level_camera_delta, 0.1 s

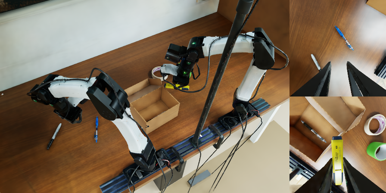R 150 900 814, -20 98 7, 21 -3 98, 23. L -290 916 635, 19 97 17, 85 -8 -52, 35. Camera 1045, 0 77 64, 100 0 0

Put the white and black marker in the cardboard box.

R476488491502487504477 L474509491501497502500
